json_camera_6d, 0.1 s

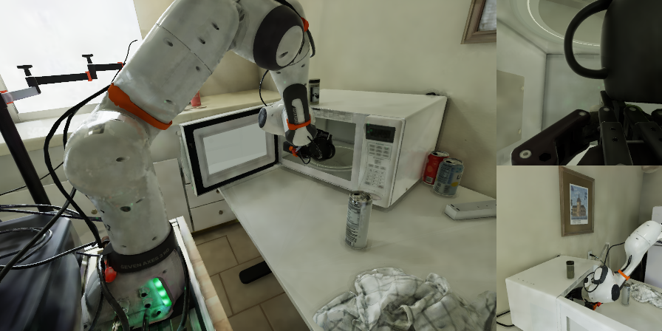R 333 -120 1037, 83 13 54, -48 -29 83, 7. Camera 519, -8 -91 -42
{"arm": {"position": [0.333, -0.120, 1.037], "rotation": [-0.263, 0.949, 0.177, -0.484, -0.288, 0.826], "gripper": 0.007}}

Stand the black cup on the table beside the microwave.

{"arm": {"position": [0.330, -0.130, 1.029], "rotation": [-0.252, 0.947, 0.199, -0.478, -0.300, 0.826], "gripper": 0.000}}
